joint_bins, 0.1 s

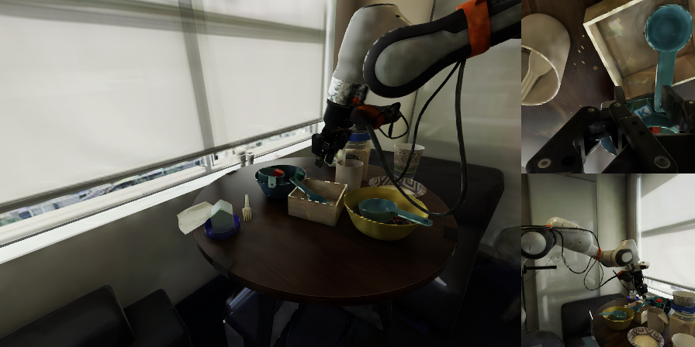R joints -14 8 19 -105 -8 129 18, 668 35 139, 29 -3 -96, 15 99 2, 41. Camera 373 545 350, 69 -62 -38, -69 -72 -8

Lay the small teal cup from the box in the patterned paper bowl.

129 131 128 131 128 125 129 116
